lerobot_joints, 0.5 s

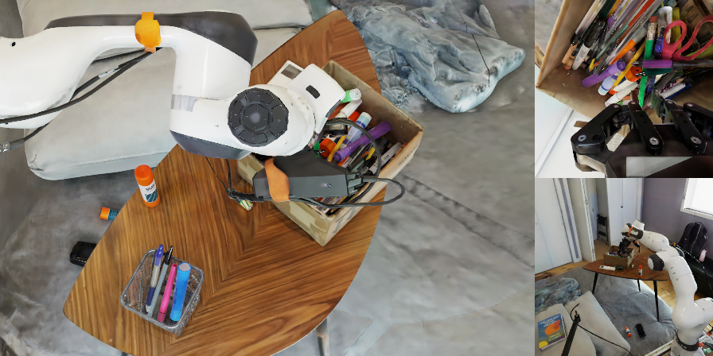R joints -4 48 -3 -53 34 113 -101, 837 30 102, 29 43 -85, -96 13 -26, 21. Camera 726 -559 1106, 3 45 -89, 100 -6 0
{"j1.pos": -3.6, "j2.pos": 47.7, "j3.pos": -3.3, "j4.pos": -53.2, "j5.pos": 34.1, "j6.pos": 113.1, "j7.pos": -100.5, "grip.pos": 25}

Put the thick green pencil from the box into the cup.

{"j1.pos": -1.8, "j2.pos": 49.3, "j3.pos": -3.5, "j4.pos": -55.1, "j5.pos": 34.4, "j6.pos": 117.5, "j7.pos": -99.9, "grip.pos": 25}
